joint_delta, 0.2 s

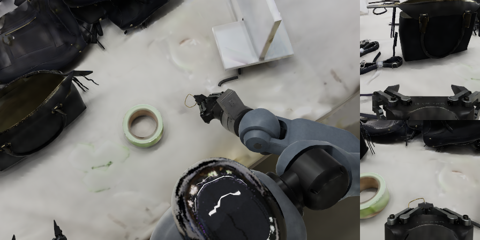R joints -91 45 20 140 57 -41 42, 352 -208 75, 69 9 -72, 15 -99 1, 1. L joints 108 -81 -73 -135 -13 33 46, 301 331 112, 79 -22 -57, -26 -96 1, 103. Camera 5 94 1455, 22 -16 -96, -58 -81 0

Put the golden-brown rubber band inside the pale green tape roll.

R656456356496623501631499
